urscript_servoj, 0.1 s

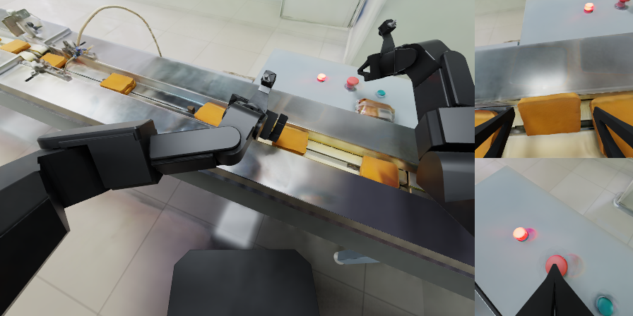R joints -46 25 3 -48 -23 31 53, 768 -371 72, 67 19 -71, 28 -96 1, 0. L joints 50 -16 -84 100 41 54 -49, 586 -37 63, 70 -30 -65, -46 -89 -8, 99. Torso joints 100. Base. Camera 220 26 458, 51 0 -86, 0 -100 0
servoj([-0.8069, 0.4449, 0.0582, -0.8452, -0.4066, 0.5338, 0.9218]) # right
rq_move(255) # right
servoj([0.8698, -0.2731, -1.4576, 1.7463, 0.7189, 0.9415, -0.8610]) # left
rq_move(2) # left
set_torso([0.100])
set_base([0.000, 0.000, 0.0000])

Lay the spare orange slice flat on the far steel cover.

servoj([0.8668, -0.2731, -1.4576, 1.7561, 0.7189, 0.9415, -0.8610]) # left
rq_move(0) # left
set_base([0.000, 0.000, -0.0006])
